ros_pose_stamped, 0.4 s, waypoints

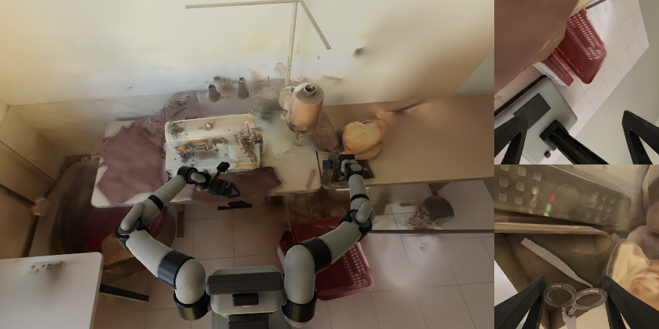R 546 -503 86, 38 -16 -91, 91 -11 40, 49. L 417 42 173, -2 -64 -77, -47 -67 58, 77. Camera -84 -18 1304, 49 -1 -87, -7 -100 -2
right_pose: {position: {x: 0.5464, y: -0.5026, z: 0.0862}, orientation: {x: 0.739, y: 0.640, z: 0.092, w: 0.189}}
right_gripper: {position: 0.0492}
left_pose: {position: {x: 0.4172, y: 0.0422, z: 0.1725}, orientation: {x: 0.911, y: -0.229, z: 0.074, w: 0.334}}
left_gripper: {position: 0.0774}

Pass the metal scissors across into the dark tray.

right_pose: {position: {x: 0.5563, y: -0.5072, z: 0.0735}, orientation: {x: 0.733, y: 0.634, z: 0.047, w: 0.244}}
right_gripper: {position: 0.0066}
left_pose: {position: {x: 0.4176, y: 0.0449, z: 0.1732}, orientation: {x: 0.931, y: -0.190, z: 0.037, w: 0.311}}
left_gripper: {position: 0.0791}
